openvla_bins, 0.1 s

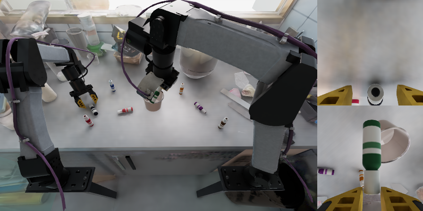R 11 -76 486, -1 36 93, -80 -56 21, 15. L -354 -8 676, 28 84 46, 79 -47 39, 42. Camera 546, 1 -62 -79

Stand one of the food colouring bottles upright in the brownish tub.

118 127 130 141 133 115 0 128 128 128 128 128 128 113
